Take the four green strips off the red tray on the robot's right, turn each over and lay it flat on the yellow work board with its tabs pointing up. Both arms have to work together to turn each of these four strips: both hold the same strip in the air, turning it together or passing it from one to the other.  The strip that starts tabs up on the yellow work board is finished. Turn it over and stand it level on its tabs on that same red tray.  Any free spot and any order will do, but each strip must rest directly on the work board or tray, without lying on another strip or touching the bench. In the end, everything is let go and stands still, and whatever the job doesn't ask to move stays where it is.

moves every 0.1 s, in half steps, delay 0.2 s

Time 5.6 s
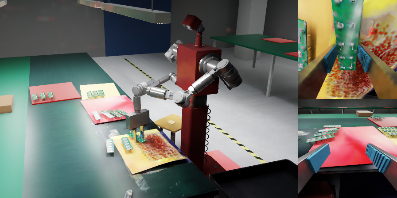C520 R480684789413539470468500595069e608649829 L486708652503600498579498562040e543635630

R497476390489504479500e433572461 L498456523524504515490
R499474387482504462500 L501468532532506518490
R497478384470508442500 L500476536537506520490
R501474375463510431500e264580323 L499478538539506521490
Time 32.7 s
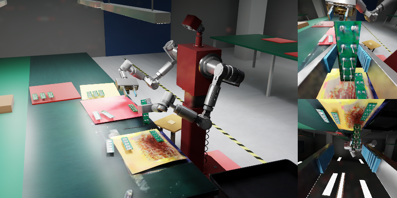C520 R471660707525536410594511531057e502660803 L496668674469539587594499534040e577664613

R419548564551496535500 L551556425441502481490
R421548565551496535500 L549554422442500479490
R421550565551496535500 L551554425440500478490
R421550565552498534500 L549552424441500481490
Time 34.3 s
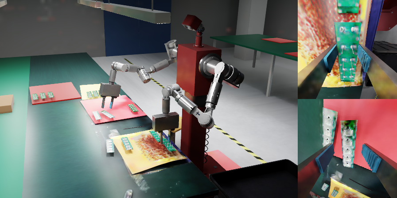C520 R426694742478596483577527558057e488640794 L525704630500600501594499534040e574653597

hold
R498512499 L501504498
R497524497 L500510500498500499490
R492544493 L502518501
R488560491502502501500 L503524499
R492546493 L501522498
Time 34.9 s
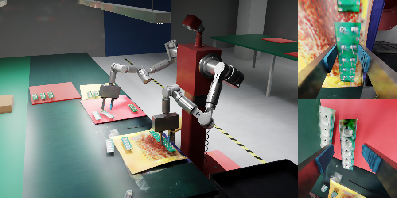C520 R426698742479596484577527558057e489640793 L525705630500600500594499534040e574653598

R496530494 L500516500
R499516497 L500510500
L500508500
R500500500500500500474 L502504501
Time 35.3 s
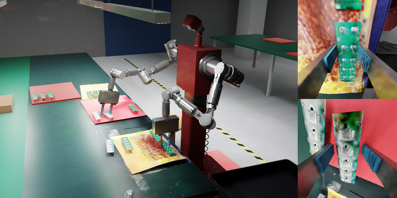C520 R424707740479596485578526557057e490641790 L525709630500600501594499534040e575655598

R500500500500500500474
R500500500500500500490 L500500500500498500518e500508511
R500500500498500499492 L498498499500498500518e500508511
R500500500500500500492e506506494 L500498500500500500507
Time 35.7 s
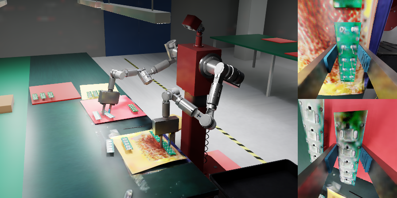C520 R424707740479596485578526557040e490642790 L526710630501600500594499534045e576655598

R500500500500500500492e505506491
hold
hold
R500490500 L500488500
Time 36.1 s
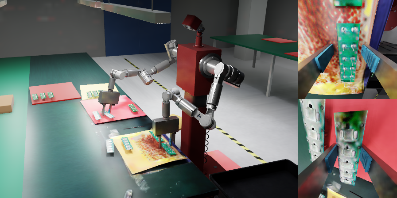C520 R425707740478596484577527558040e491642789 L525710630501600500594499534057e576656599

R500478500 L500478500
R503458499 L497456501
R506440496496500499490 L496438505504500501500
R528442476480504491490 L480438525521500507500
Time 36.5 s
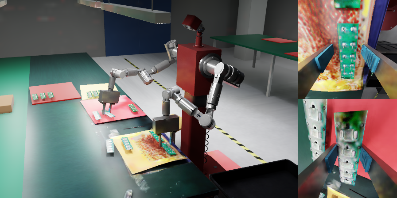C520 R425704740479597484577526558040e491642790 L526706630501600500594499534057e575655599

R549452458466506481490 L467442543536500513500
R568462442456506475490 L457446559549500518500
R580470433448510473490 L451450570556500520500
R582470432447510470490e544564507 L451452571558500521500
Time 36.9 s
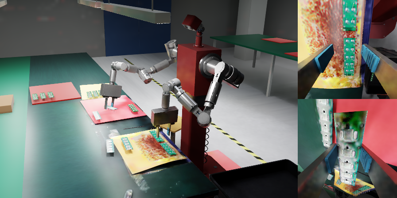C520 R433692732487594467581529551039e490643793 L520693637494598520594499533057e573653598

R582470432445510469490e554566498 L451452571558498521500
R583470430445510469490 L449450571558498521500
R586474433447510470490 L451450571560500522500
R584474433445510469490 L451450571561498520500
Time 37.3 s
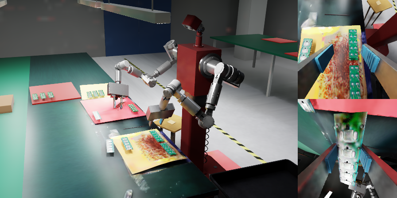C520 R451685717503574433591526533039e499656795 L509682653479578559594500533057e578658601

R581476434445510469490 L451450571559498519500
R581474434447510470490 L451450571558500521500
R581474434448510468490 L451448570558500521500
R572478441453510470490e593532491 L459456560551500517500
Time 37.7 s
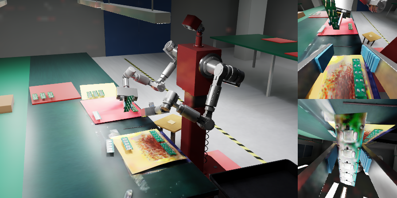C520 R470678702511539408597516518039e517668794 L498671668469540586594501533057e580665611

R563478449458508476490e578522496 L465460551546500514500
R536490471474506484490 L478478530527500508500
R512500490490504492490 L491492512510500502500
L496496505
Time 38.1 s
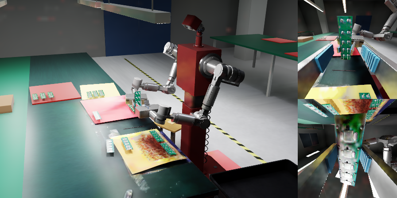C520 R485672689510504401599502510039e534675791 L490662680466503594594500534057e577668623

R497504501e497502514
R495506502e497502514
R494506504
R494504504
